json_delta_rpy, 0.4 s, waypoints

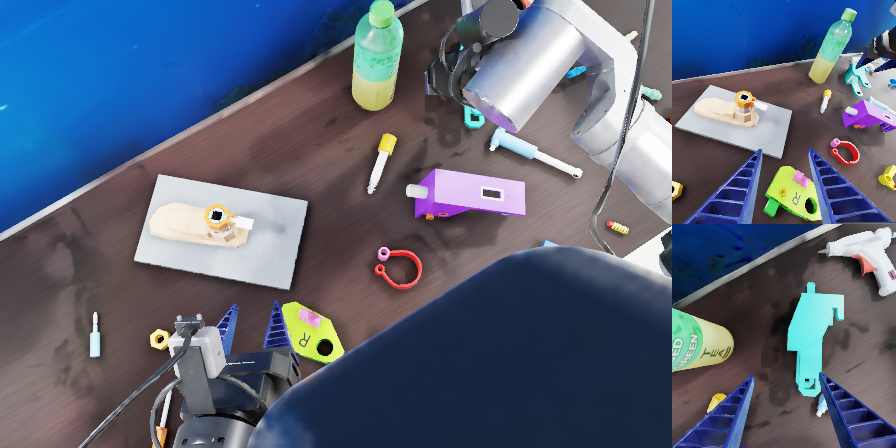R 421 -375 96, 44 -22 -87, -44 -90 1, 66. L 285 22 158, 71 -53 -45, -48 -84 25, 48. Camera 136 6 878, 25 -15 -96, -52 -85 0

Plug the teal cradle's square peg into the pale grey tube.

{"right": {"position": {"x": 6.0, "y": -33.2, "z": -22.6}, "rotation": {"roll": -0.2, "pitch": 0.0, "yaw": -5.3}, "grip": 0.65}, "left": {"position": {"x": -0.1, "y": -0.1, "z": -0.2}, "grip": 0.48}}
